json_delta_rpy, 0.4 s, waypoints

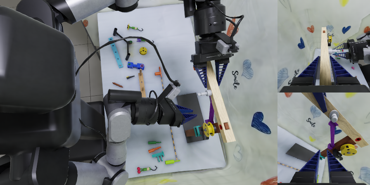R 458 -91 339, 94 -2 -34, 20 -76 61, 25. L 511 -17 428, 4 -89 -46, -100 -5 -1, 40. Camera 254 -169 970, 3 27 -96, 99 -12 0

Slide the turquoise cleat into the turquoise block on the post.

{"right": {"position": {"x": -19.0, "y": -14.1, "z": -48.1}, "rotation": {"roll": 5.9, "pitch": 10.0, "yaw": -1.7}}, "left": {"position": {"x": -0.1, "y": 0.6, "z": 12.2}, "rotation": {"roll": -0.3, "pitch": 0.0, "yaw": 0.0}, "grip": 0.40}}
